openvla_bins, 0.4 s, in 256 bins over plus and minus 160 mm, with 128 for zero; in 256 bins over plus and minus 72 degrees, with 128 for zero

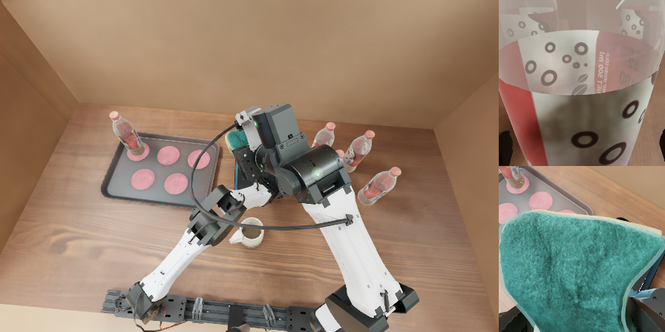R 0 -34 594, -38 -16 91, 85 -45 27, 58. L 270 33 910, 98 -8 21, 17 86 -47, 97. Camera 895, 2 -48 -88

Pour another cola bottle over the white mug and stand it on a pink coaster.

128 128 128 128 128 128 77 131 128 129 128 128 128 255
